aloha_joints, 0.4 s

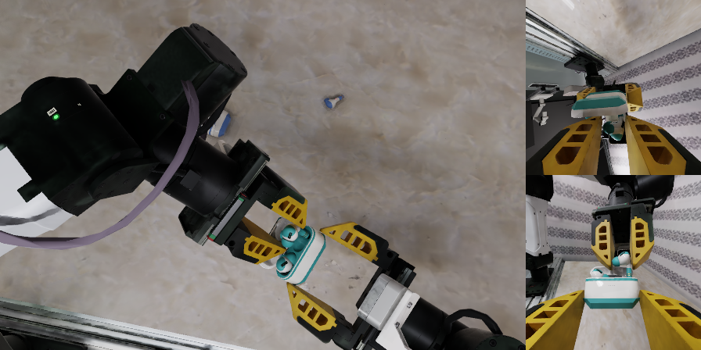R joints 31 49 14 38 -39 -8, 195 -69 248, 36 93 4, 91 -36 19, 59. L joints -39 96 93 -59 50 -106, 216 -37 279, -24 -79 -57, 85 -45 26, 22. Camera 154 -24 769, 23 4 -97, 19 -98 0
[-0.685, 1.668, 1.623, -1.032, 0.881, -1.848, 0.24, 0.544, 0.859, 0.246, 0.660, -0.678, -0.148, 0.63]

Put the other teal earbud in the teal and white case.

[-0.711, 1.688, 1.625, -1.009, 0.858, -1.871, 0.21, 0.544, 0.859, 0.246, 0.658, -0.678, -0.148, 0.20]
